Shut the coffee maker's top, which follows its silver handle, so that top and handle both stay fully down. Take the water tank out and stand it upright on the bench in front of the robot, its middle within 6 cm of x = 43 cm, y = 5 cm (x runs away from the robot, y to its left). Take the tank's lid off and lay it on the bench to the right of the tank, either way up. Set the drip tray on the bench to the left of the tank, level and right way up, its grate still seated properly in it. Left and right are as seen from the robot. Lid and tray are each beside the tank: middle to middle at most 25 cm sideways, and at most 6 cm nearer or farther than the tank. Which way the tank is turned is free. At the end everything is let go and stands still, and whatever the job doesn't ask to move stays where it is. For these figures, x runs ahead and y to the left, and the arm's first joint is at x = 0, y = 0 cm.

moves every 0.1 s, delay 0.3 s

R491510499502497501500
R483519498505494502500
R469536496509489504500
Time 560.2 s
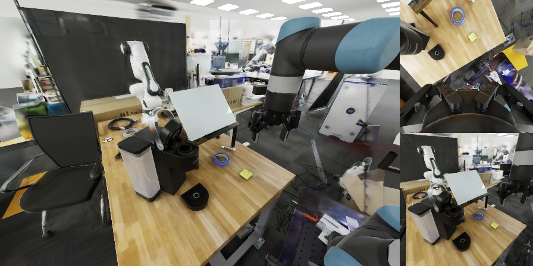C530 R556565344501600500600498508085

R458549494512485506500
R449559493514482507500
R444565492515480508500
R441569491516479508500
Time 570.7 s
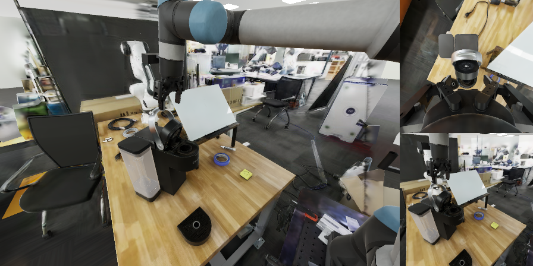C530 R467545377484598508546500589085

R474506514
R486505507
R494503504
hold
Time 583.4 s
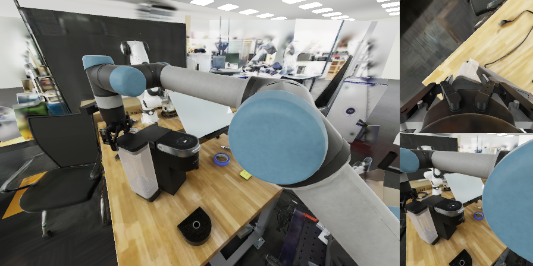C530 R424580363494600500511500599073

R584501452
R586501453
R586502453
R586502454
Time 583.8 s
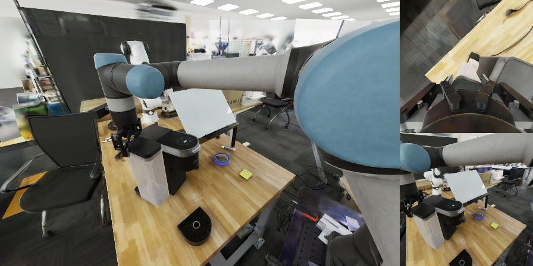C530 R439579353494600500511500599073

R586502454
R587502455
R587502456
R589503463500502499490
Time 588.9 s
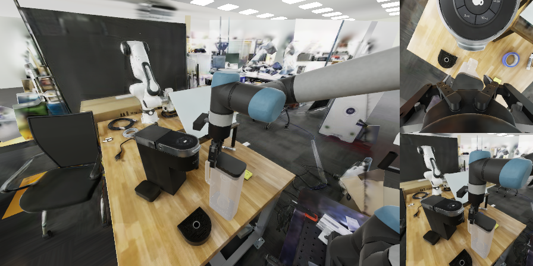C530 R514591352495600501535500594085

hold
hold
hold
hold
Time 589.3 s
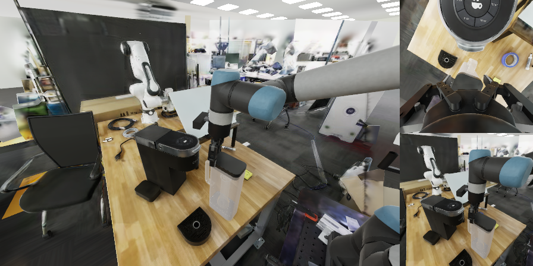C530 R514590352495600502535500594085

hold
R500501500500500500460
R500501500500500500460
R500501500500500500460
hold
R500501500500500500460
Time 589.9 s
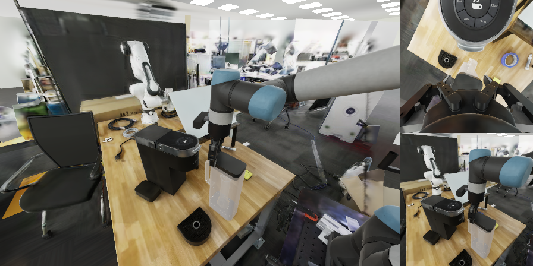C530 R514590353495600502535500594085

R500501500500500500460
R501501500500500500460
R501501500500500500460
hold
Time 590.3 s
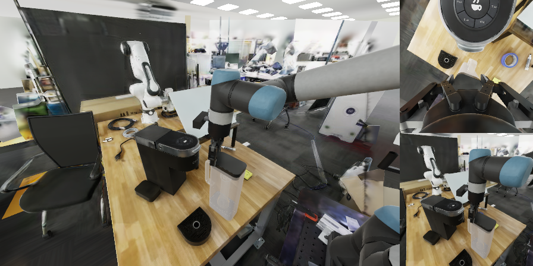C530 R514590353495600502535500594070

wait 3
R501490499
R501479499
R503467503
R505457507
R517463523
R528472537
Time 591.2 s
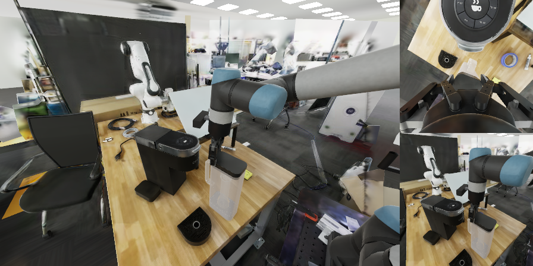C530 R514587352495600502535500594070

R540483552
R548491563
R552503568
R554513569
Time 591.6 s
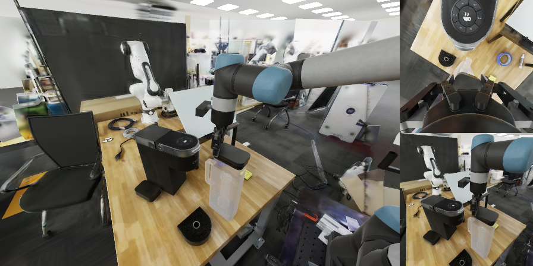C530 R519580358495600502535500594070

R545535558
R536554547
R524572530
R515584518
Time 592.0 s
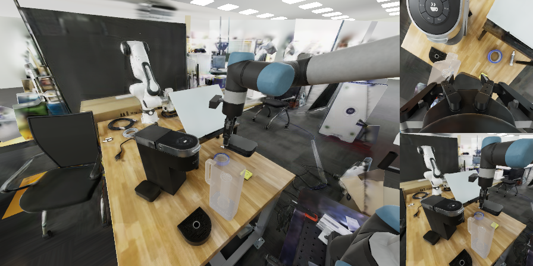C530 R529580372495600502535500594070

R508590509
R504594504
R502595501
R501596499
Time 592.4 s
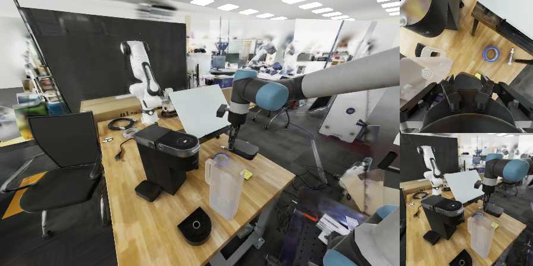C530 R536595381495600502535500594070

R501596499
R501596498
R501590498
R501584498
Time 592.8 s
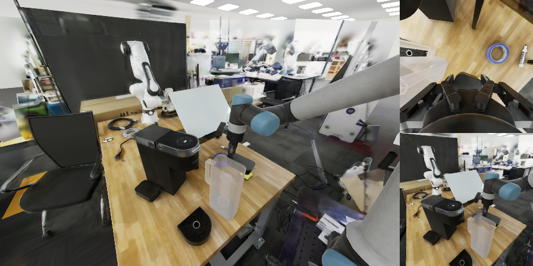C530 R537618382495600502535500594070

R501567498
R501552499
R501537499
R501528499
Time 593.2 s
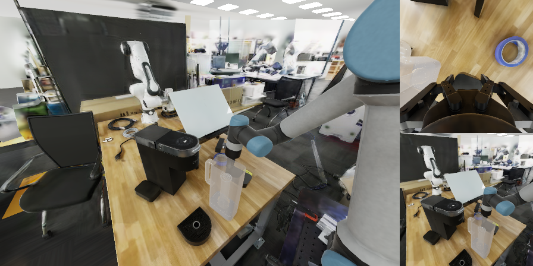C530 R537639382495600502535500594071

R501519499
R500512499
R500507499
R500504499
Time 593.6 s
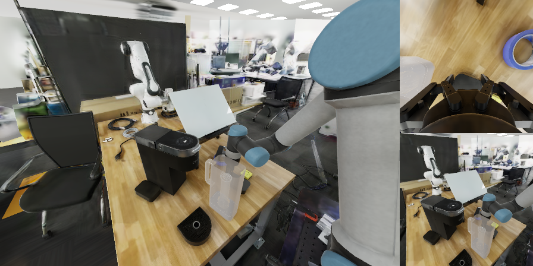C530 R537649382495600502535500594071

R500503499
R500502499
R500502499
hold
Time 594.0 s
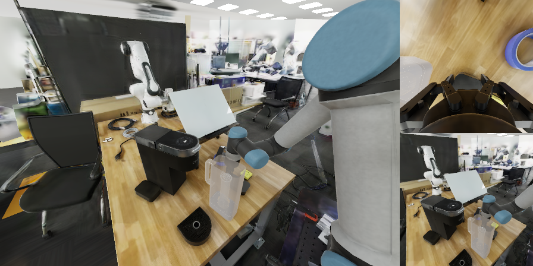C530 R537651382495600502535500594071

hold
R500501499500501499515
R500501499500501499515
R500501499499500499515
R500501499499500500515
R500501499499500500515
hold
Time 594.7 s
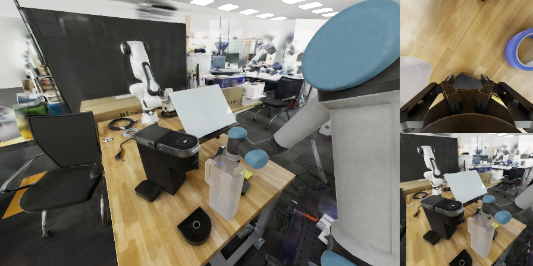C530 R537651382495600502535500594071

hold
hold
hold
hold
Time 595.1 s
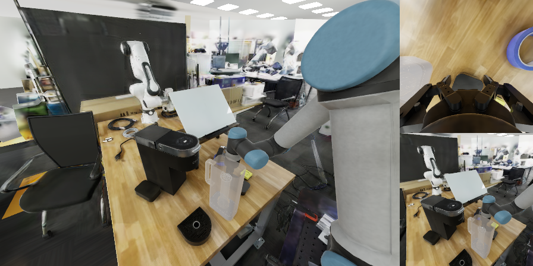C530 R537652382495600501535500594085

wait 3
R501489501
R500477501
R503458504
R505442507
R509431511
R512424513
R511439511
R508457508
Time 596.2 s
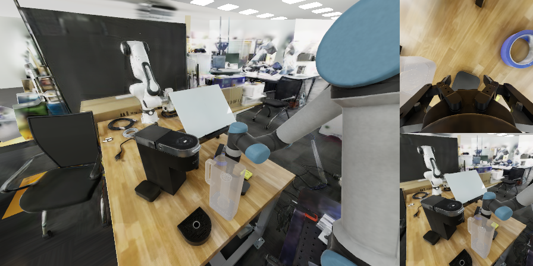C530 R538642383495600501535501593085

R505474504
R502486502
R501492501
R500496501
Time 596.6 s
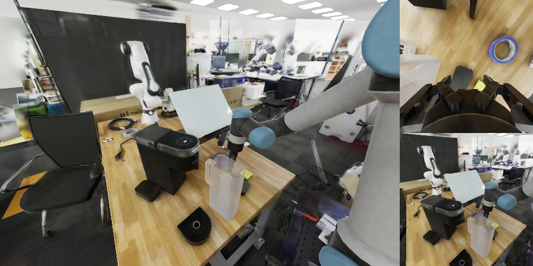C530 R540629385495600501536501593085

R500497501
hold
hold
hold
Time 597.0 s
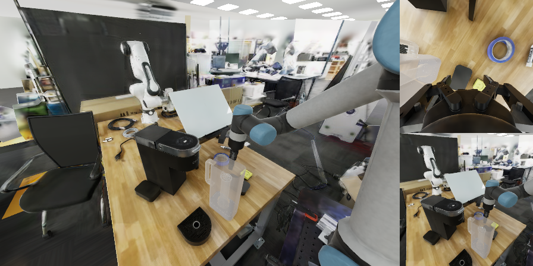C530 R540627385495600501535501594085

hold
hold
hold
hold
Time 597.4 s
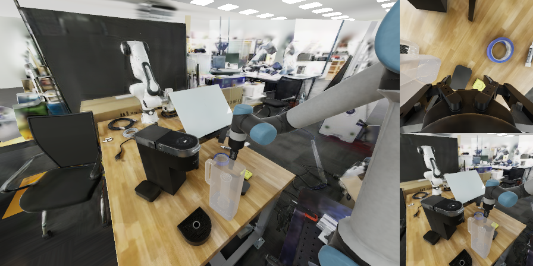C530 R540626386495600502535500594085

hold
hold
hold
hold
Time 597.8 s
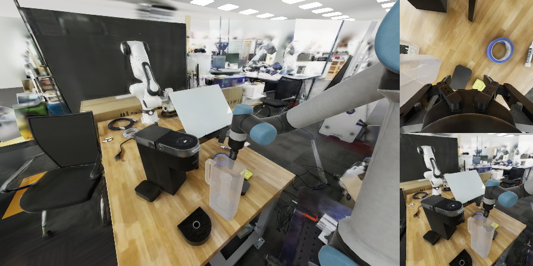C530 R540626386495600502535500594085

hold
hold
hold
hold
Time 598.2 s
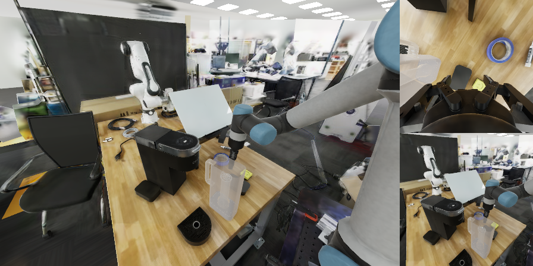C530 R540626386495600502535500594085

done
